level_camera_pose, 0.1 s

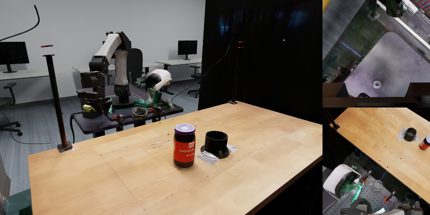R -297 368 970, -5 99 -14, -96 0 29, 32. Camera 400, 0 33 95, 100 0 0
R426592493495599486404500529032

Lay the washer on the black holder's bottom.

R425597492495599485404500529034
